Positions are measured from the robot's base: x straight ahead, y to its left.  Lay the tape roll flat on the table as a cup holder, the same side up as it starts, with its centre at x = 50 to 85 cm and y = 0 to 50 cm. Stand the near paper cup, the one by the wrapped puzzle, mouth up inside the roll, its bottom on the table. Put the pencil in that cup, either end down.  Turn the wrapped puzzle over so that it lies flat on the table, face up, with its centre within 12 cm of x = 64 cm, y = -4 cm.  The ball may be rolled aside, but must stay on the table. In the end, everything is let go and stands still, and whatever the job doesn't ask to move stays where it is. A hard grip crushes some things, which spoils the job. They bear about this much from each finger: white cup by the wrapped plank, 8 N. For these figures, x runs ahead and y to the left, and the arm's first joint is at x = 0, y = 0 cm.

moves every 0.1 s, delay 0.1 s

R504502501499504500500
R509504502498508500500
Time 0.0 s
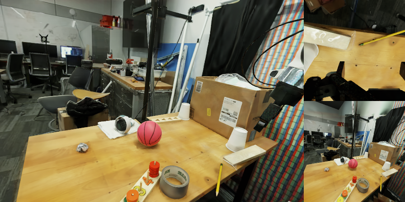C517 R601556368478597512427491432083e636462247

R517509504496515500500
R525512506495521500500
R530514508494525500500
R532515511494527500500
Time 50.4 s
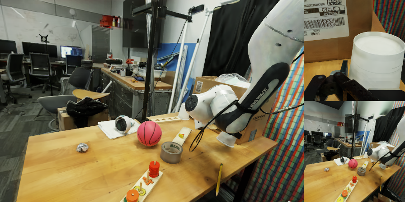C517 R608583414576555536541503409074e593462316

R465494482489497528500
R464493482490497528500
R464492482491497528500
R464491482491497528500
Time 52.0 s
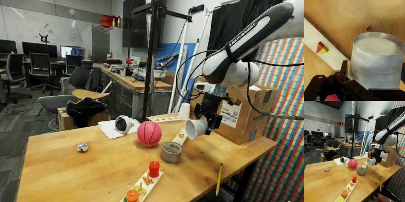C517 R560577398483598499533504406074e602454301

R470488488493499524500
R471489490493499524500
R471492491493499524500
R471496493492499524500
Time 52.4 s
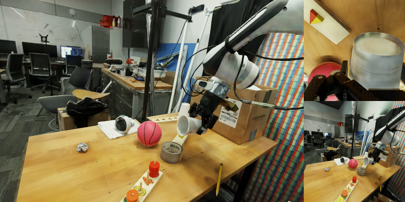C517 R548575393458590490531504405074e602454301

R471500494492499524500
R471503495492499524500
R471505496492499524500
R471507496492499524500
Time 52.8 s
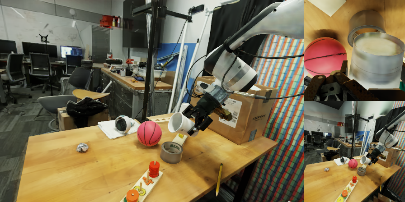C517 R537574388437575482529502404074e600456306

R473507497493499523500
R482506500495499517500
R486505501496500515500
R487503501497500513500
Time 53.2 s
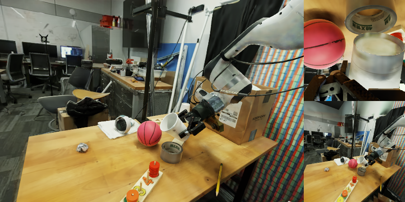C517 R529576386423559477529500404074e598459313

R488502500497500512500
R491502500498499510500
R493502500498499509500
R495502500499500508500
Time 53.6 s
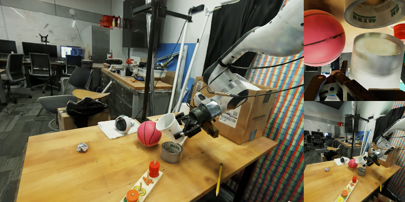C517 R524577385417549475529499404074e597461317

R496502501499500507500
R496502500499500507500
R496502500499500507500
R499502501500499505500
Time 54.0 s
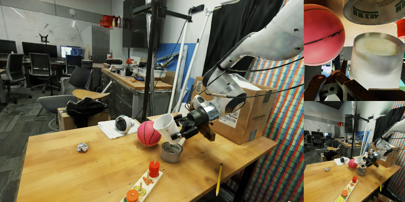C517 R521577384413543474528499404074e596463320

R502502502500499503500
R504501503
R505500503
R505499502
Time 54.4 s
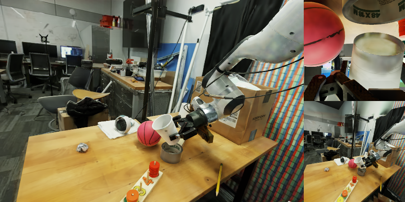C517 R520578384413541473529499404074e596464321

R506500501
R505500501
R504501500
R503501499
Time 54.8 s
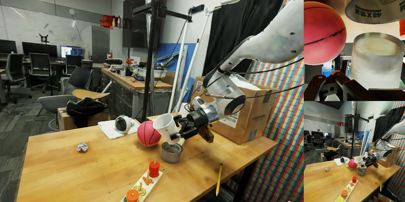C517 R521577385412540474528500404074e597464322

R501501498
R501501498
R501501498
hold
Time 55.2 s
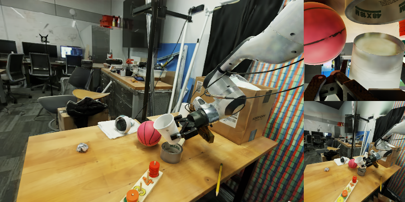C517 R521577385412540474529500404074e597464322

hold
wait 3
R499502500499501502500
R499505500499501505500
R498510499498501509500
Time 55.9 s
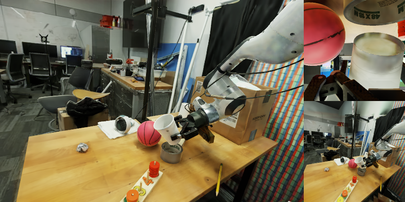C517 R522578384412540473530500404074e597465323

R498515500497501513500
R498518502497502513500
R499519505497502511500
R498515506498502507500
